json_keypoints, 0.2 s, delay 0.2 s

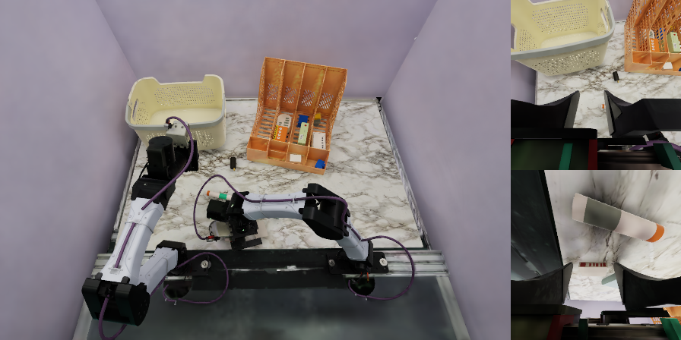R 112 50 13, 0 -2 -100, 97 25 -1, 85. L 308 259 231, 89 -14 -44, -15 -99 0, 53. Camera -173 45 944, 50 -1 -86, -1 -100 0
{"right": {"points": [112.8, 52.5, 133.0, 61.4, 37.2, 13.4, 163.3, 63.4, 12.6]}, "left": {"points": [201.7, 275.8, 283.6, 302.6, 222.9, 231.1, 313.9, 295.1, 230.9]}}

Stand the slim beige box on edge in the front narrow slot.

{"right": {"points": [112.3, 52.9, 133.6, 69.5, 39.0, 13.9, 155.0, 61.7, 13.3]}, "left": {"points": [201.7, 275.8, 283.7, 302.6, 223.1, 231.1, 313.8, 294.8, 230.9]}}
